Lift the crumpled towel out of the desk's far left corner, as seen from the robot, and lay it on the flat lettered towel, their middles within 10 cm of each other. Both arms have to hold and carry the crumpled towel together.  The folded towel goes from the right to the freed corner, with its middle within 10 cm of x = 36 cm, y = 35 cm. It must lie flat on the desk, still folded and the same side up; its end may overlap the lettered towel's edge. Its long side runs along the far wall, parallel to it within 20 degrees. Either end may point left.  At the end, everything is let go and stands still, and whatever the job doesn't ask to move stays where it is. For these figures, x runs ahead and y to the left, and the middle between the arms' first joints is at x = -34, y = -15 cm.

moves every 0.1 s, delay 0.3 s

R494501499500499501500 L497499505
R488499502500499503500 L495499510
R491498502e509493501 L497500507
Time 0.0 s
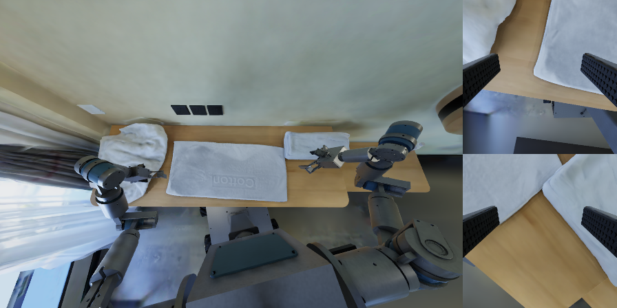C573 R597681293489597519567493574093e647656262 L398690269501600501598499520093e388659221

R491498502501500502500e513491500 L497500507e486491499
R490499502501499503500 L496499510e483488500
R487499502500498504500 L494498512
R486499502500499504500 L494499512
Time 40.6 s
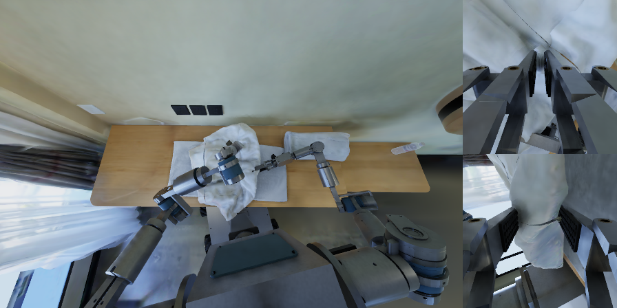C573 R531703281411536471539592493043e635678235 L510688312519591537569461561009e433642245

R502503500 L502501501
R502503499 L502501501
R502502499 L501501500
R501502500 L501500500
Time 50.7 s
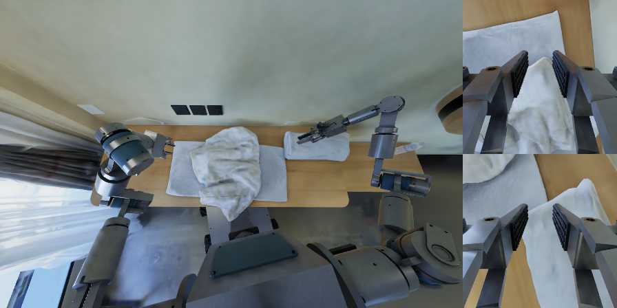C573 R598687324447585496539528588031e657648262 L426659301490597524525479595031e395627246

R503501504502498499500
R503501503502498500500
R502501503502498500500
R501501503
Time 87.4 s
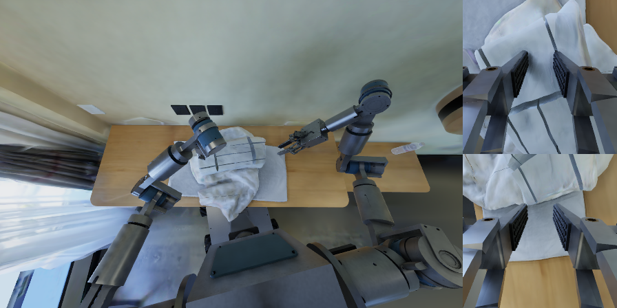C573 R560666302459591493521517596032e624649279 L463676300485599505520498598031e424622253

L500502500
L500503500
L500500500
L500500500
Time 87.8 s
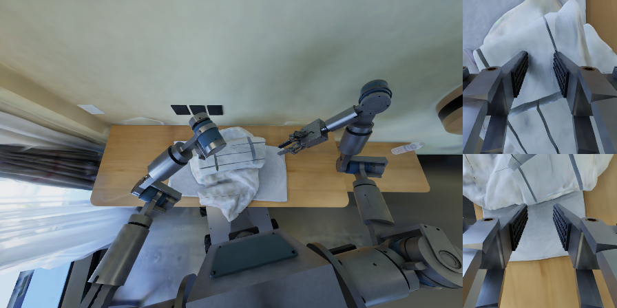C573 R560666302459591493521517596032e624649279 L463676300485599505520498598031e424623253

hold
hold
L500500500500500500469
L500500500500500500469
L500500500500500500481
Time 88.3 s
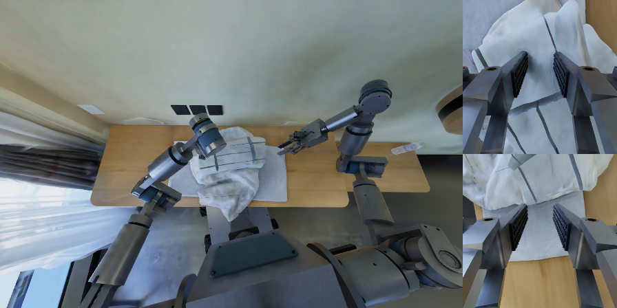C573 R560666302459591493521517596032e624649279 L463677300485599505520498598031e424623253

L500501500500500500485
L500501500500500500487
L500500500500499500490
L500500500500500500490
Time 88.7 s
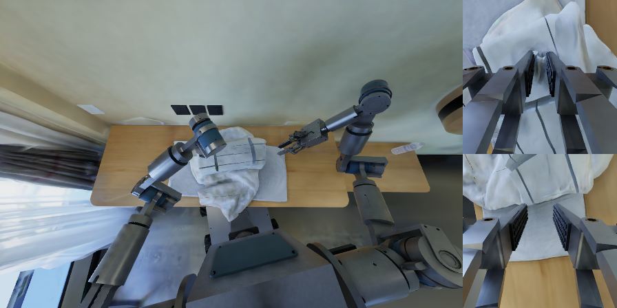C573 R560666302459591493521517596032e624649279 L463676300485599506520498598012e424623253

L500500500500500500490
hold
hold
hold
hold
hold
hold
hold
hold
L500501500
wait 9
L498493500
L496487500500500501490
L492475500500500503490
L489464501501499504491
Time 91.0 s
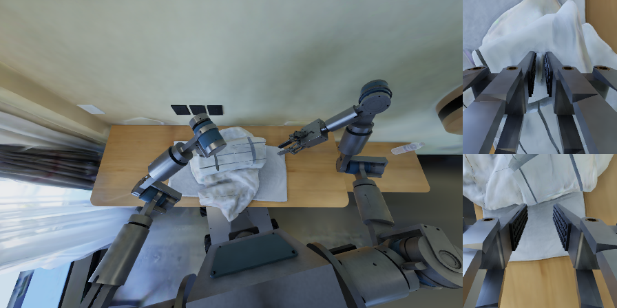C573 R560666302459591493521517596032e624649279 L463677300485599505521498598010e424622253

L486454502501499505491
L484448502501500505492
L479448504501501506492
L474452505501502508492
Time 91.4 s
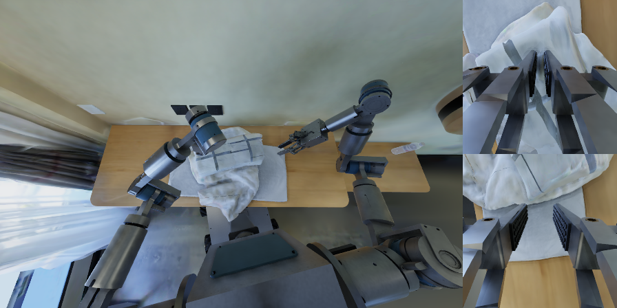C573 R560666302459591493521517596032e624649279 L459666300481598505519499598009e425615254

L467457508502503510492
L461461511502504510492
L458465512502504511492
L457467512502504511492
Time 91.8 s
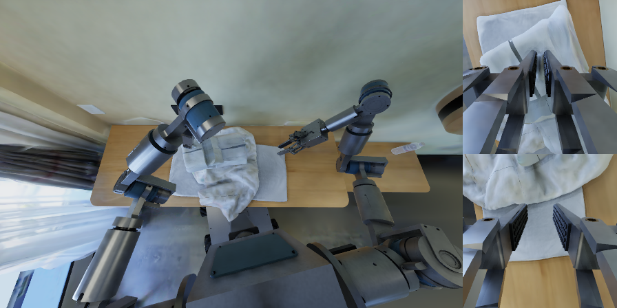C573 R560666302459591493521517596032e624649279 L451648301473596506521500598009e426602255

L461471510502503510492
L465475509502502509492
L476483507501502506492
L485488505501501504492
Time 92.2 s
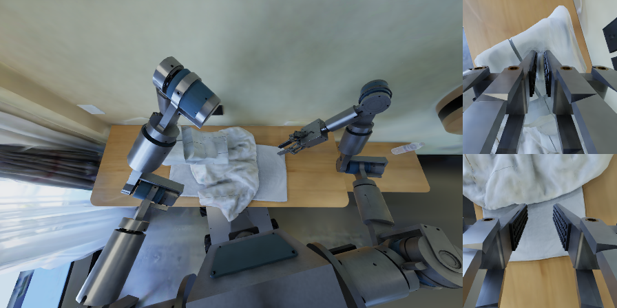C573 R560666302459591493521517596032e624649279 L431631307457589512528501596009e433601255

L493494502
L498498501
hold
hold
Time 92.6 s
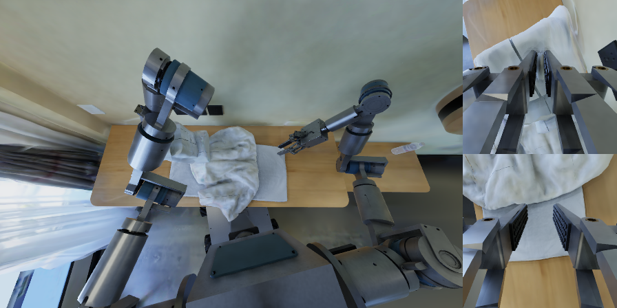C573 R560666302459591493521517596032e624649279 L422625309450585514529501596009e434602254

hold
hold
hold
hold
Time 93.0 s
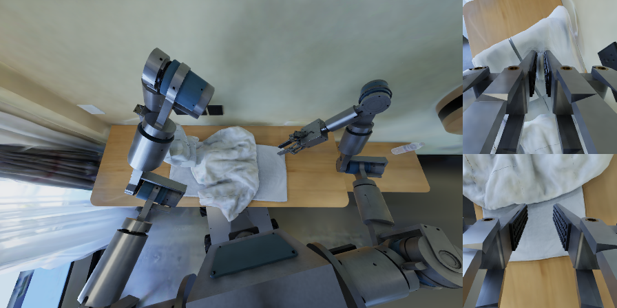C573 R560666302459591493521517596032e624649279 L422624309449585514529502596009e434602254

L496502504
L492505507500501500492
L494503505
L493504505499501500492e488498501
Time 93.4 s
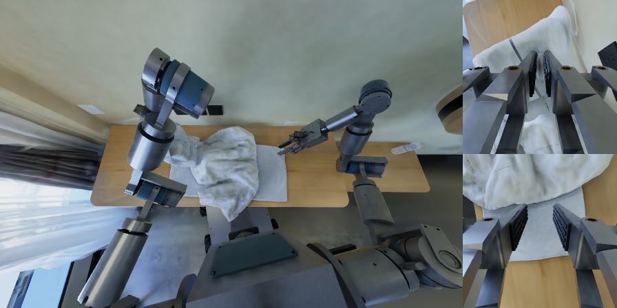C573 R560666302459591493521517596032e624649279 L421624310449585514530502595009e434602254

L491505507e485497501
L490505508500502500492
L490506508
L489506508499501500492e487498501
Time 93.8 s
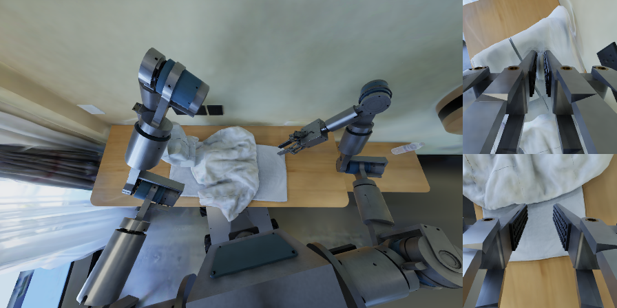C573 R560666302459591493521517596032e624649279 L419626312450585514532503595009e432602255

L492504505e489496501
L492504505499501500492
L490505506
L488505506500501500492
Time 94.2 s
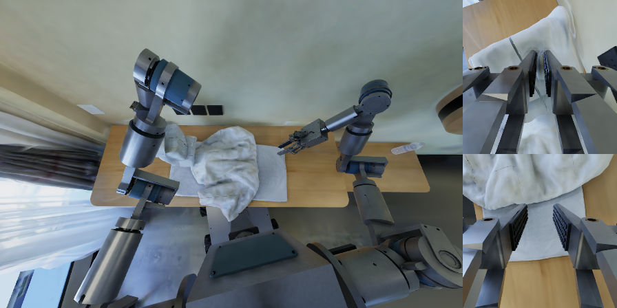C573 R560666302459591493521517596032e624649279 L415629315450585515533503594009e428602255

L488505506
L488506506499501500492e486499500
L489506506e486498500
L488505506500502500492
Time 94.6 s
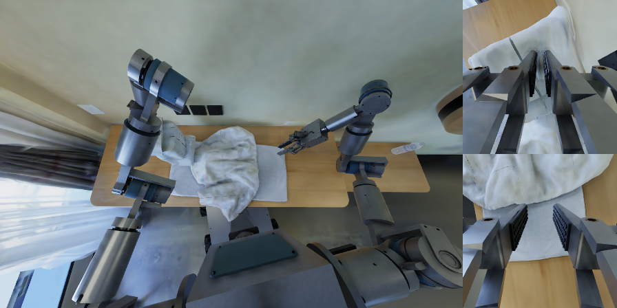C573 R560666302459591493521517596032e624649279 L410630318450585515535504594009e424602255

L491503505
L491504503
L489505503499500500492
L486505503
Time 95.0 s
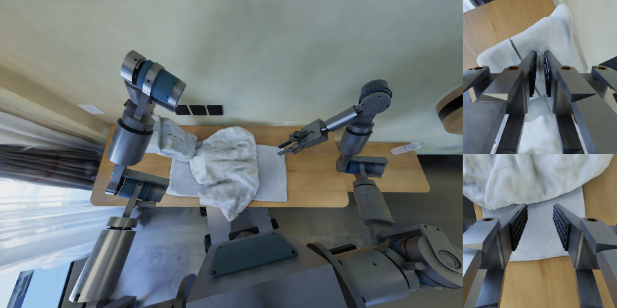C573 R560666302459591493521517596032e624649279 L406633320450585516537504593009e420603255

L487505503499501500492
L487505504
L487505504
L487505503499501500492
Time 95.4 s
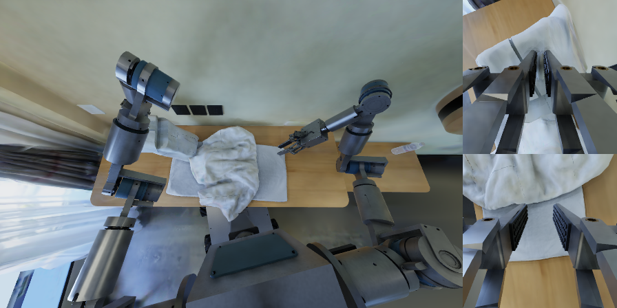C573 R560666302459591493521517596032e624649279 L401634322450585515537505593009e417603255

L490504502
L489504502
L488505502
L487506501499500500492
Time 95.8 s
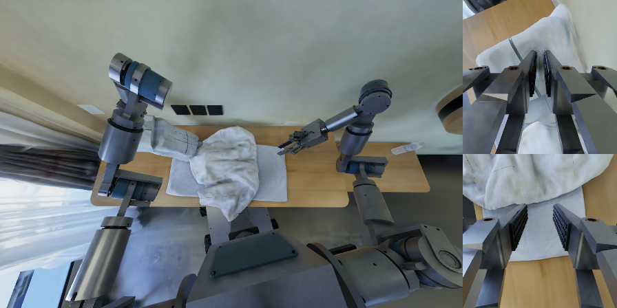C573 R560666302459591493521517596032e624649279 L396636323450586515539506592009e414604254

L487506501
L487506502
L487506502499501500492
L486506501
